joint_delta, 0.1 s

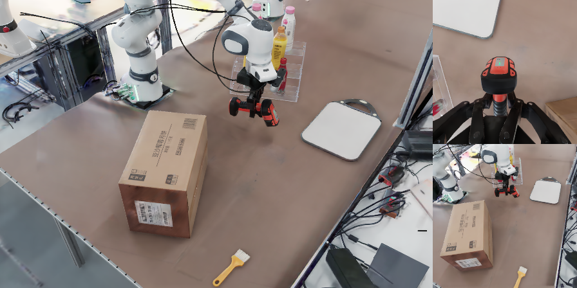R joints 8 9 -2 -129 -1 139 -7, 532 62 136, 1 0 -100, 25 -97 0, 33. Camera 1160 -1024 1127, -44 58 -68, 80 60 0

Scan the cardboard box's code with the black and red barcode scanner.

R507541502496500542523467
